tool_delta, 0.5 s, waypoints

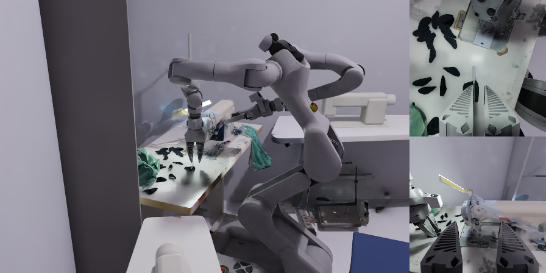R 138 630 2016, -87 37 33, 35 -1 94, 119. L -47 791 1824, 0 100 10, 100 1 -8, 31. Camera 840, 0 34 94, 100 0 0

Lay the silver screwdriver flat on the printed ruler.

R500500500500500500499 L520478508501501498501
